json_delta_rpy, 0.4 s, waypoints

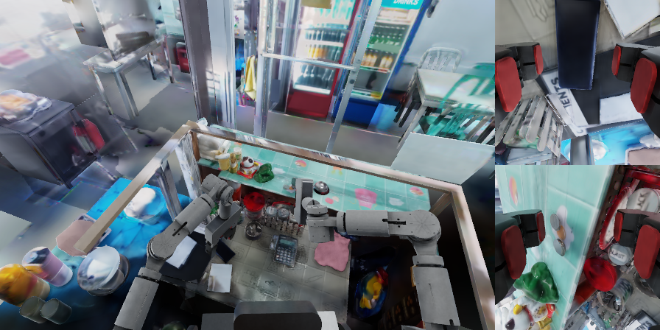R 677 -197 257, 68 -5 -73, -72 8 -69, 106. L 519 173 67, 7 13 -99, -71 70 4, 106. Camera -79 59 1241, 70 -2 -71, -2 -100 1

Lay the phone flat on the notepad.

{"right": {"position": {"x": -1.5, "y": 1.5, "z": 0.8}, "rotation": {"roll": -0.2, "pitch": 0.1, "yaw": 0.5}}, "left": {"position": {"x": -2.1, "y": -17.2, "z": -4.4}, "rotation": {"roll": -7.3, "pitch": 3.6, "yaw": 15.3}}}
